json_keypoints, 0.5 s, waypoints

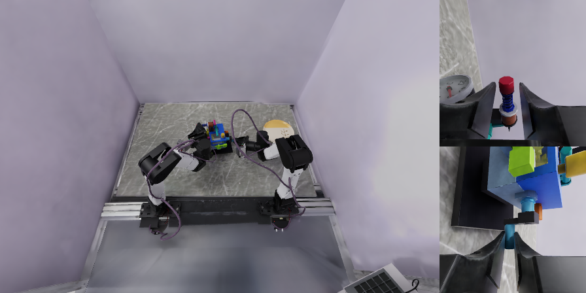R 381 -95 71, 33 91 -26, 47 8 88, 14. L 396 115 187, 89 46 0, 2 -4 100, 37. Camera -196 22 937, 53 -3 -85, -2 -100 2
{"right": {"points": [341.6, -203.9, 101.8, 373.1, -96.1, 56.2, 389.0, -93.4, 86.1]}, "left": {"points": [289.4, 59.5, 186.9, 396.4, 113.7, 215.9, 395.4, 116.0, 158.5]}}

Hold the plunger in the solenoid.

{"right": {"points": [339.9, -204.1, 165.8, 370.9, -94.5, 126.7, 380.8, -93.0, 144.0]}, "left": {"points": [289.4, 59.5, 186.9, 396.4, 113.7, 216.2, 395.4, 116.0, 158.1]}}
